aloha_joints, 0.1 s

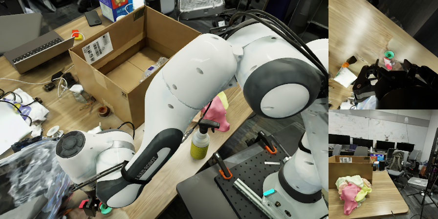R joints 49 34 18 -110 -14 140 22, 244 569 123, -4 -1 -100, -80 61 3, 84. Camera -71 504 952, 53 -27 -81, -44 -90 0
[0.853, 0.597, 0.310, -1.924, -0.253, 2.447, 0.380, 1.00]

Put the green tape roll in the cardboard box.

[0.900, 0.634, 0.277, -1.881, -0.286, 2.461, 0.452, 1.00]
